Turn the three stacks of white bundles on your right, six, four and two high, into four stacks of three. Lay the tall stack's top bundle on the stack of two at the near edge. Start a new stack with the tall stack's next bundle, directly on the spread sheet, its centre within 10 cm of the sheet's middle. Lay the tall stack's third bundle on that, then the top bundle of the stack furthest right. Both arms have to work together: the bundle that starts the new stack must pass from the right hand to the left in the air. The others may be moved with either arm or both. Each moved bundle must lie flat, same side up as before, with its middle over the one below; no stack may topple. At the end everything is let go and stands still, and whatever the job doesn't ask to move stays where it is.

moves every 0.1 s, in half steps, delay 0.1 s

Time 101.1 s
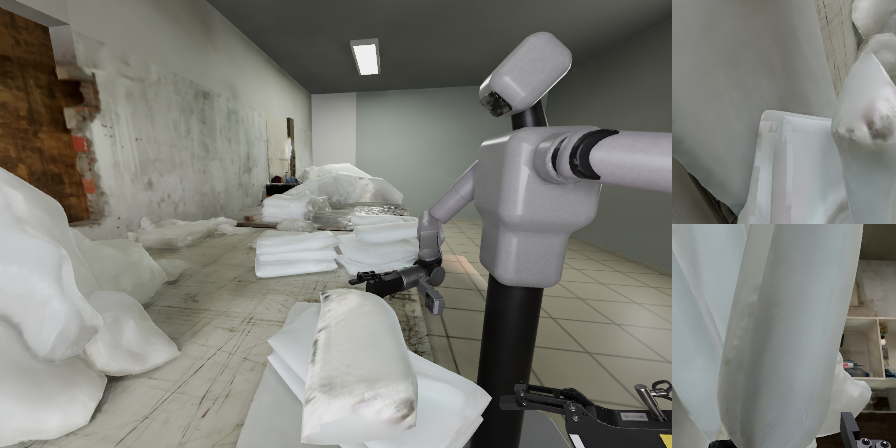C511 R509574401414501450499400499059e592550508 L554576319431552551459414531070e660507324

R505508497
R503506497500500500514
R504502499500500500512
R504502499500500498509
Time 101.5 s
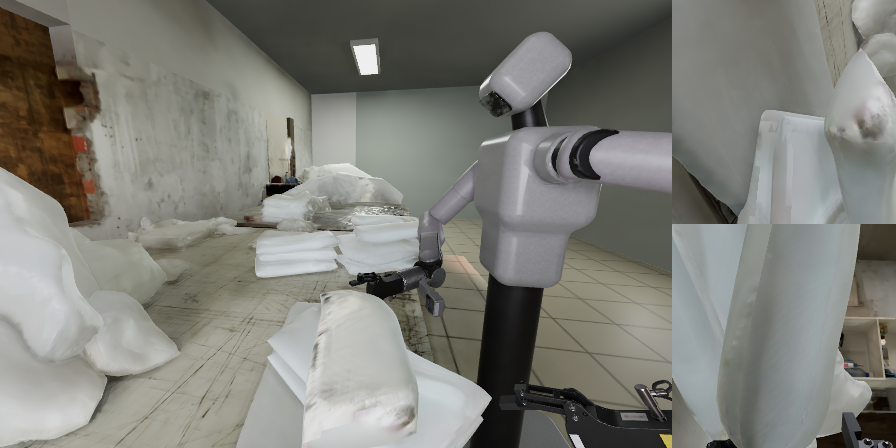C511 R510574401414501450499400499068e593551507 L554576319431552551459414531070e660507324

R504504499
R502506501
R502504501
hold
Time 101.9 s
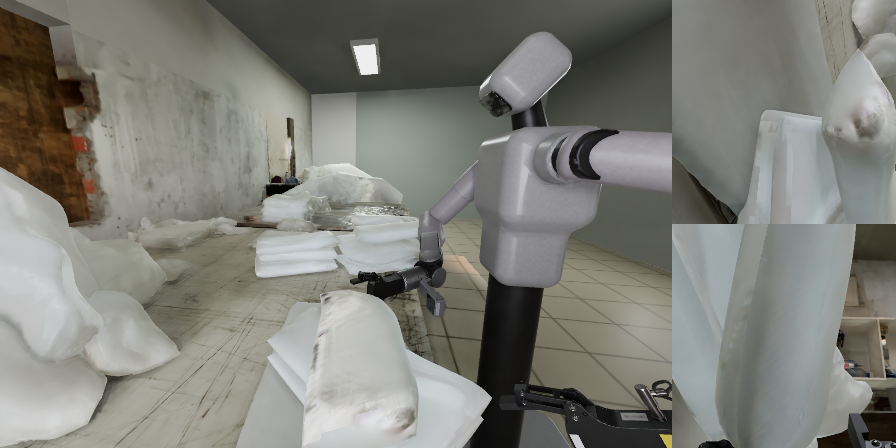C511 R510574401414502450499400499070e593551507 L554576319431552551459414531070e660507324

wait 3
R500502502
R500506502
R505504511
R507502521
R510500524
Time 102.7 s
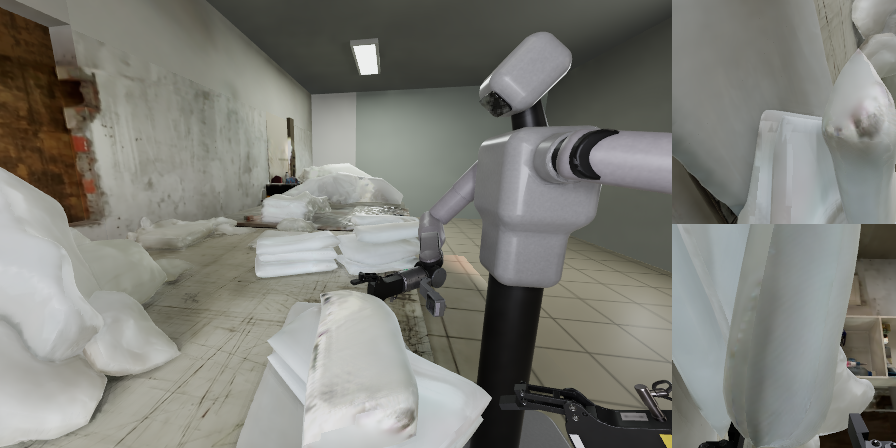C511 R511575403413502450498400499070e594551509 L554576319431552551459414531070e660507324

R512500522
R512500522
R510498522
R510498524
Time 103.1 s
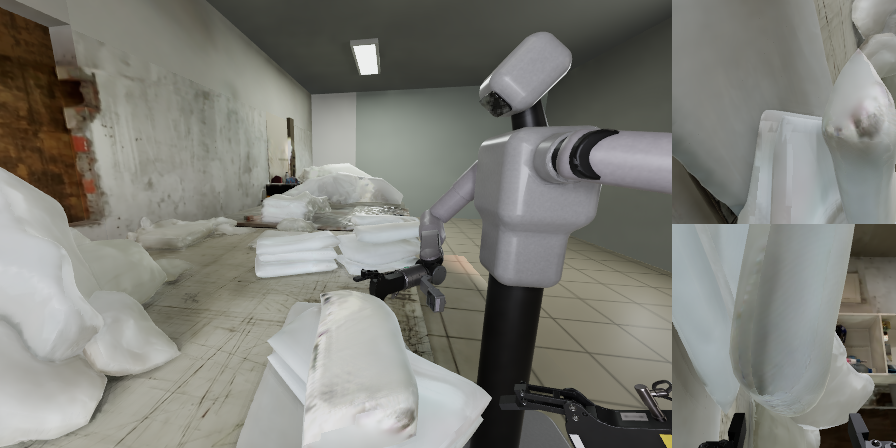C511 R512575408413502450498400499070e596550513 L554576319431552551459414531070e660507324

R512498522
R511496520
R509490518
R506482515
